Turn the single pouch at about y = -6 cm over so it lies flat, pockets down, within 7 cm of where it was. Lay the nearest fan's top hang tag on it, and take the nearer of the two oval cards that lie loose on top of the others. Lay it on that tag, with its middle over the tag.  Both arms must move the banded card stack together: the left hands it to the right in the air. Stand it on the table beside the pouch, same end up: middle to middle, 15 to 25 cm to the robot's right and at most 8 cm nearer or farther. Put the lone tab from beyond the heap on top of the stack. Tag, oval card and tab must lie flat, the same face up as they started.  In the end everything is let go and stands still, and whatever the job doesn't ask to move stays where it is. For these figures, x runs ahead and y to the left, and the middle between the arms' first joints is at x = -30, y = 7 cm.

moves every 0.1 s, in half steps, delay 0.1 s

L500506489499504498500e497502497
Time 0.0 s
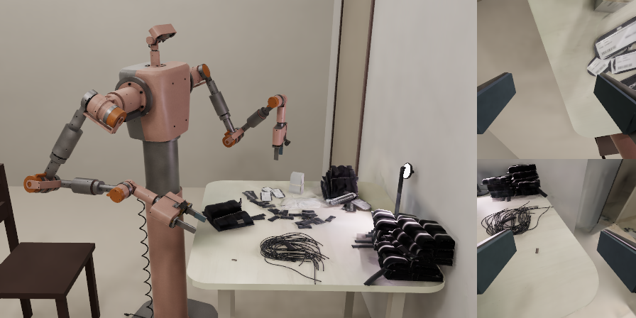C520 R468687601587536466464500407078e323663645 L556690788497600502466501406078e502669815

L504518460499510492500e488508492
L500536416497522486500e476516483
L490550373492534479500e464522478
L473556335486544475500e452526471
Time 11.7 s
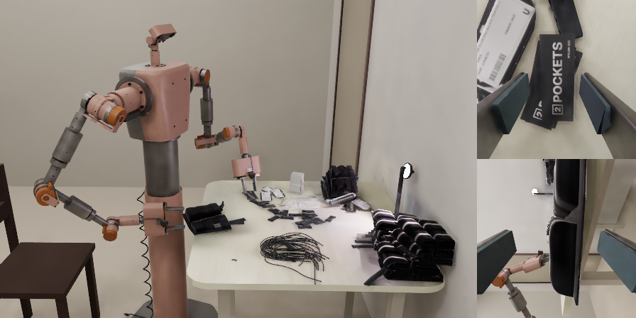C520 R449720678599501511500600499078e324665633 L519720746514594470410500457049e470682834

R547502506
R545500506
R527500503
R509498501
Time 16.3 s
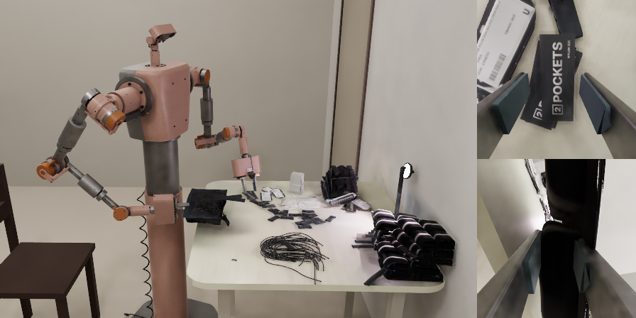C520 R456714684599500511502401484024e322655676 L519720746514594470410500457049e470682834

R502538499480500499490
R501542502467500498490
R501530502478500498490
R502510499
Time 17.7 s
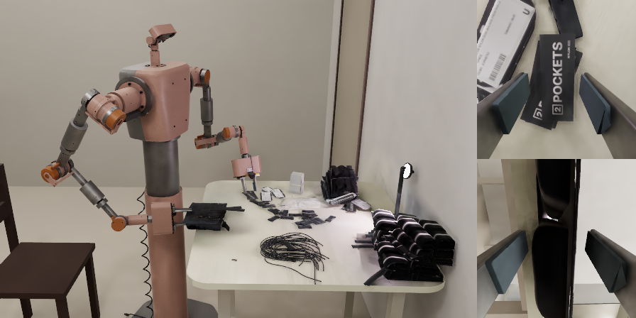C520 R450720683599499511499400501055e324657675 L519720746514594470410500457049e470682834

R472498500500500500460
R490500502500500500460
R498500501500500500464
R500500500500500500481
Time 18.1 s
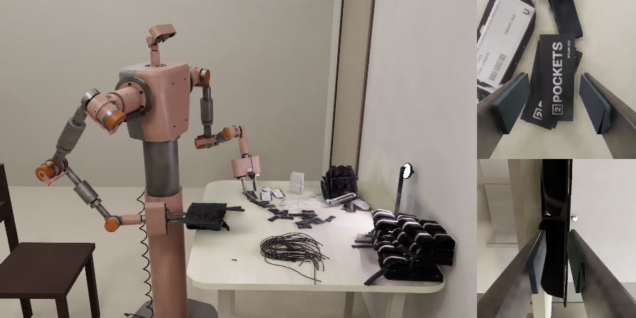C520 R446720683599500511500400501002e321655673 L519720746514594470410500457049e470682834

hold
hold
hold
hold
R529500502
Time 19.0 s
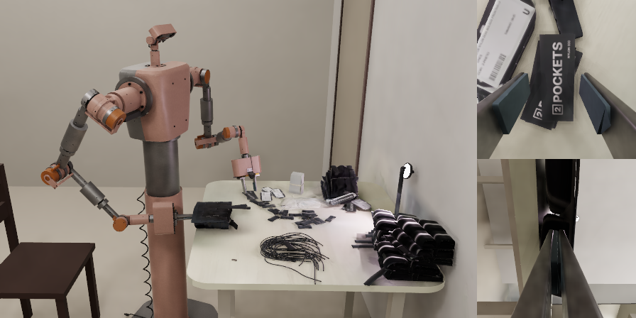C520 R460720685599500511500400501000e328661673 L519720746514594470410500457049e470682834

R547498506e523526481
R559500508
R545500506
R523498504
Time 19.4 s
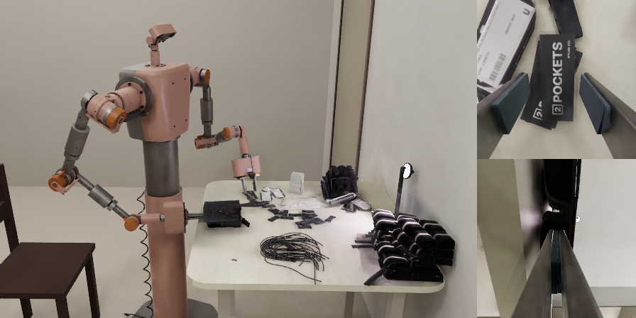C520 R469720685599499511499400501000e331664672 L519720746514594470410500457049e470682834

R487490499
R458484497
R458462486511498502517e446476465
R472442477525496503517e443476447
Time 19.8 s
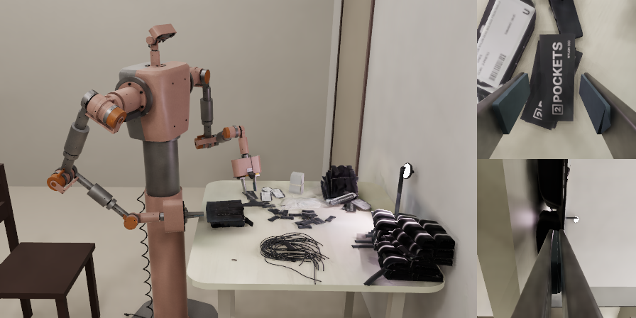C520 R463716684599500511500400497010e327662669 L519720746514594470410500457049e470682834

R475424473531494503529
R471418470532496505522
R471418468530496506527
R471420470529494504521
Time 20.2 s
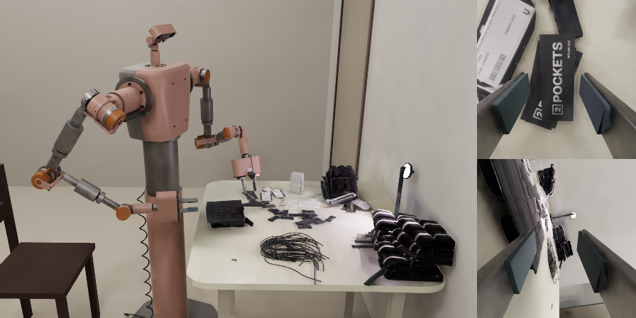C520 R459700678599500514504404474054e316656658 L519720746514594470410500457049e470682834

R477436479524496501516
R483452483518496502510
R490476491510498503500
R497492497
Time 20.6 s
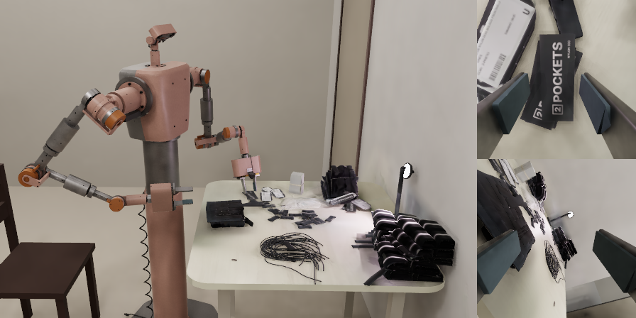C520 R455690674599499516506408461070e310652649 L519720746514594470410500457049e470682834

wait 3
L499502498
L499504498
L499504498
L499506498497498499500
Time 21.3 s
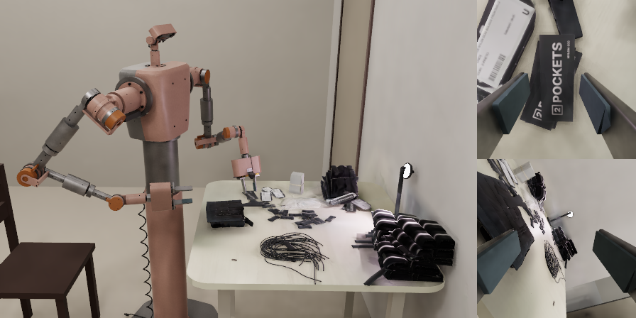C520 R455690674599500516506408461070e310651648 L519720746514594470410500457049e470682834

L501506497
L499506498
L499504498
L499504498
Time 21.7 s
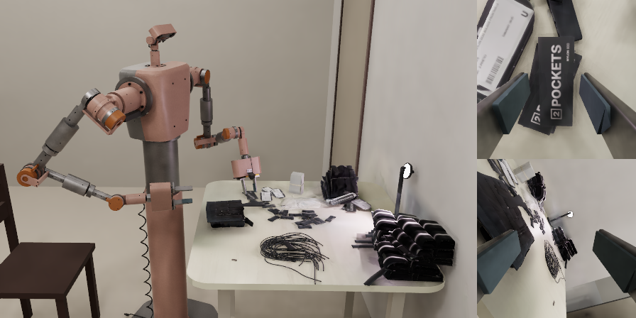C520 R455690674599500516506408461070e310651648 L519721745515594468410500457049e469682834

L499506498
L499506498
hold
L501502497
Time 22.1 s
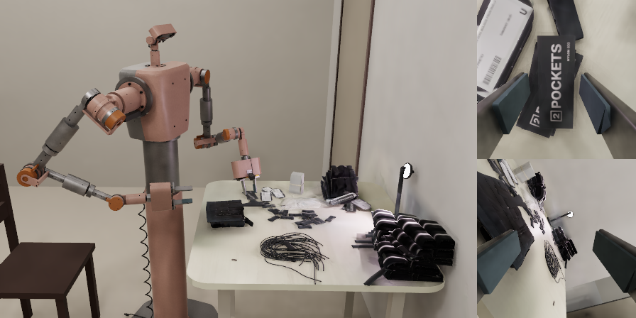C520 R455690674599500516506408461070e310651648 L519722745515594469410500457049e469682834

L501504497
L500506500
L500506500
L500506500
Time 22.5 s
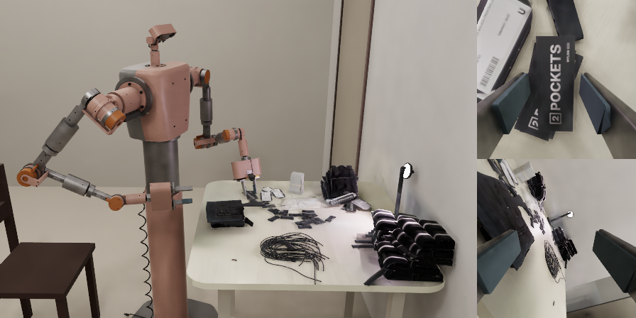C520 R455690674599500516506408461070e310651648 L519723744515594468410500457049e469682834

L500506500
L500506500
L500504500
L500504500
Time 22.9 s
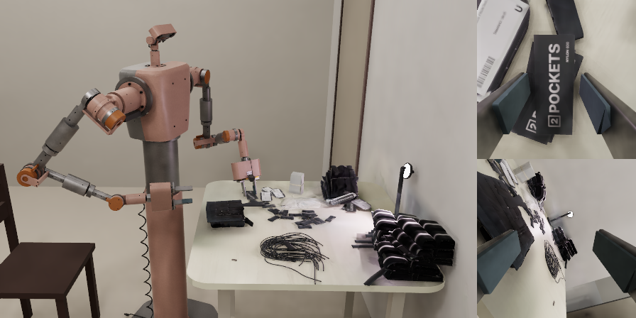C520 R455690674599500516506408461070e310651648 L519724744515594468410499457049e469682834

L500506500
L500504500
L500504500
L500506500
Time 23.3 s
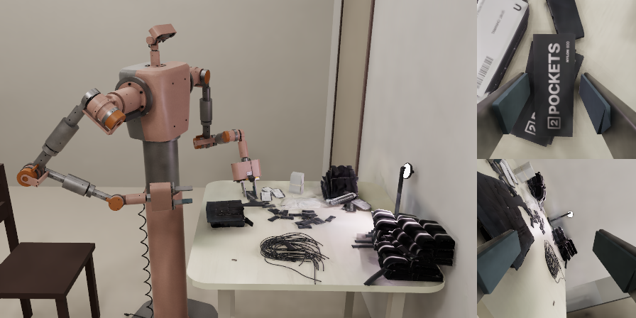C520 R455690674599500516506408461070e310651648 L519724744515593468410500456049e468682834

L500500500
L500500500
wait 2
L500502500500500500495
L500502500500500500495
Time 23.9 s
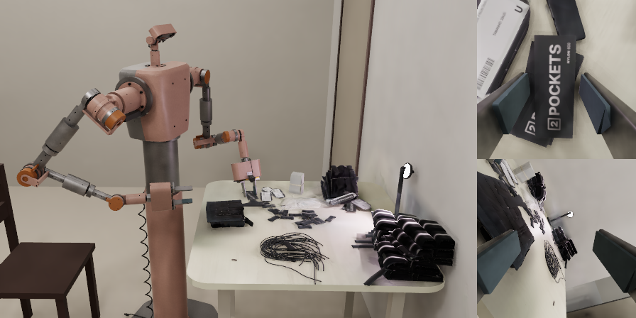C520 R455690674599500516506408461070e310651648 L520724744516593468410500456046e468682834

L498502501500500500494
L498502501500500500494
L500500500500500500494
L500500500500500500494
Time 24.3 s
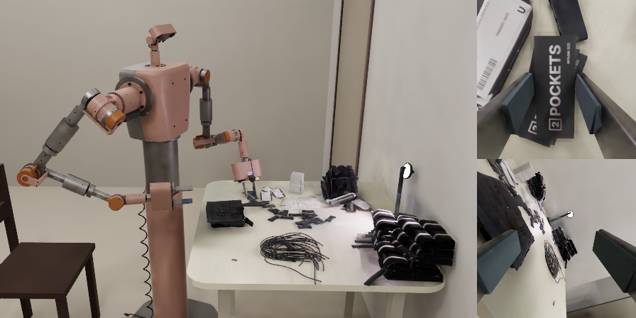C520 R455690674599500516506408461070e310651648 L520724744516593468410500456038e468682834

L500500500500500500494
L498502501500500500494
L498500501500500500495
L500500500500500500507
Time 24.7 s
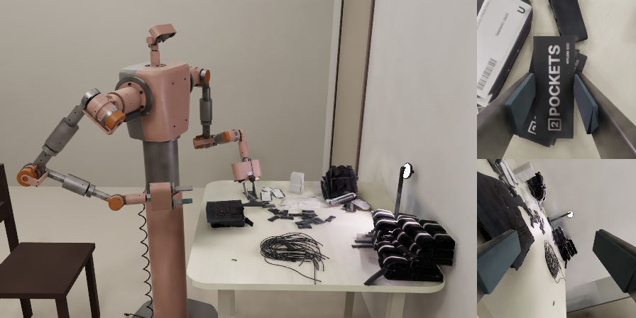C520 R455690674599500516506408461070e310651648 L520724744516593468410500456037e468682834

L500480500
L500460500
L490442485
L482430469
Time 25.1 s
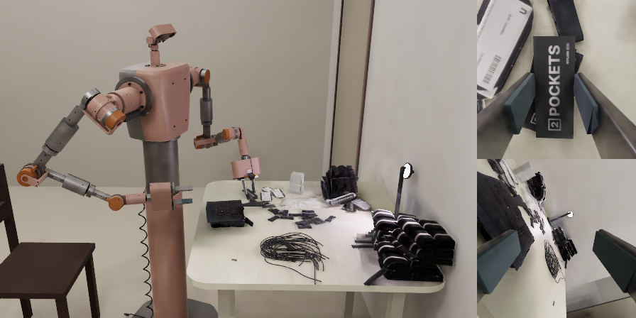C520 R455690674599500516506408461070e310651648 L518719744515594469410500456037e470682831

L478432459
L479440461
L488466475
L498488490
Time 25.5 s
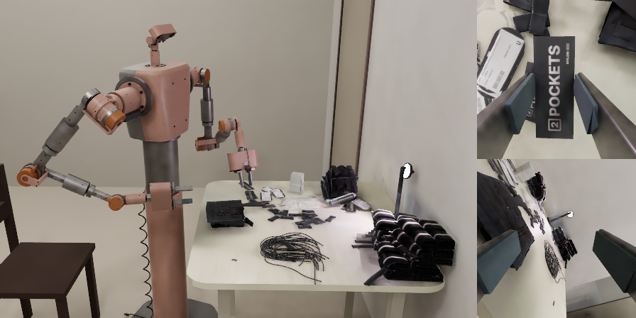C520 R455690674599500516506408461070e310651648 L514708737515594468410499457037e472683823

hold
hold
L488502475498504501500e502500484
L454514415500516504500e509498450
L412526348500532504500e515492406
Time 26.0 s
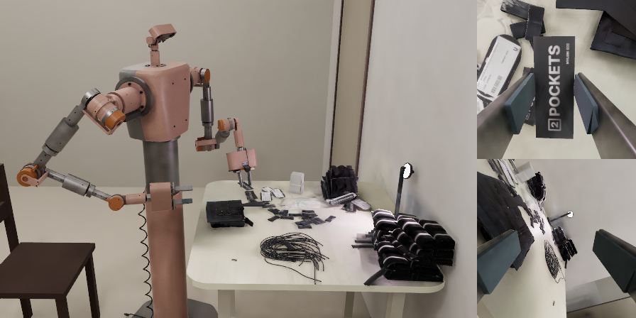C520 R455690674599500516506408461070e310651648 L510709731512594468408499460037e473682816

L380524310499542503500e519482381
L369518315500542500500e517474376
L386510349500536496500e512470391
L426504406500524494500e506478427
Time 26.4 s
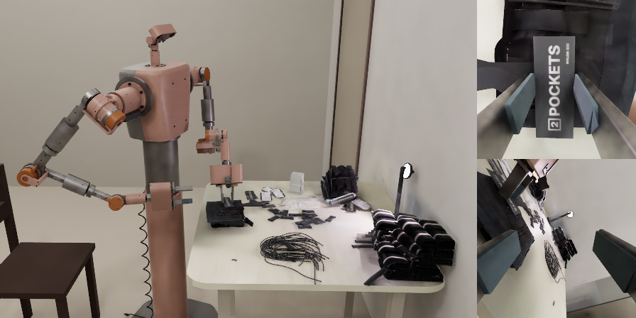C520 R455690674599500516506408461070e310651648 L486714696502594466401498487037e476679798

L470498460500510496500e503490469
L494498490
hold
hold
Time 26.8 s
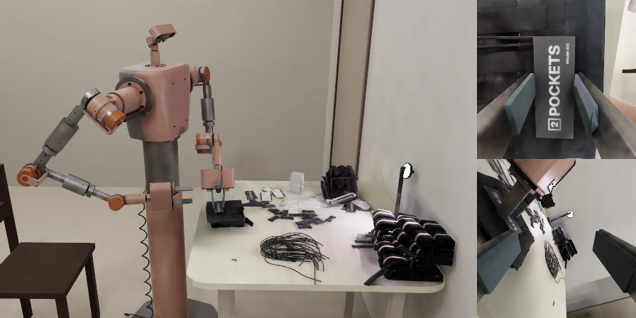C520 R455690674599500516506408461070e310651648 L482714691502594466400500492037e476677791

hold
L502512499
L502524499
L500518500
L501506502e479506502
